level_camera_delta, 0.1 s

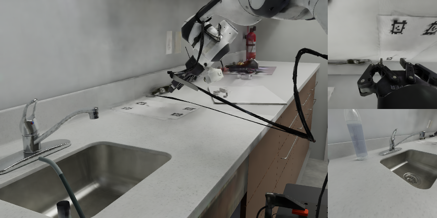R 41 260 1398, -60 73 33, -47 1 -88, 66. Camera 336, 0 24 97, 100 1 0

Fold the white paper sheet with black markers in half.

R504527524498500499480
